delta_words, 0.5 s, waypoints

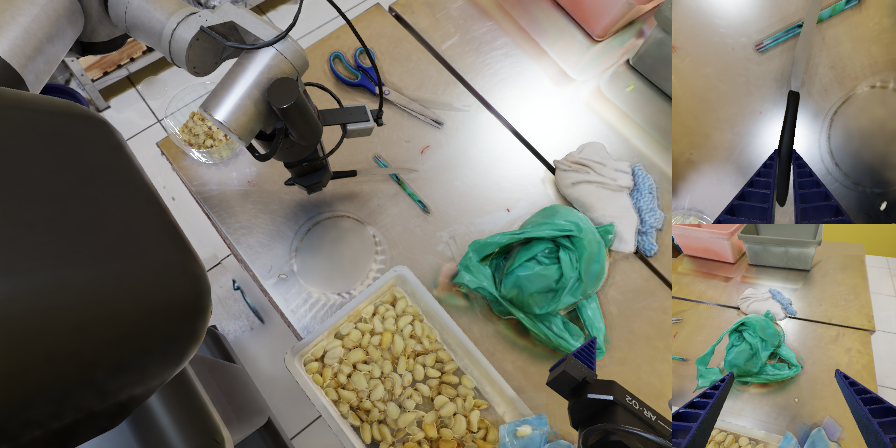R 322 529 18, 51 57 64, 79 -1 -62, 103. L -17 728 338, 27 96 7, 27 0 -96, 16. Camera 785, 1 94 33, 100 -1 0

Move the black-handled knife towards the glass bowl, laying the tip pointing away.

L left 40 down 4 near 29 ccw 20 close 16
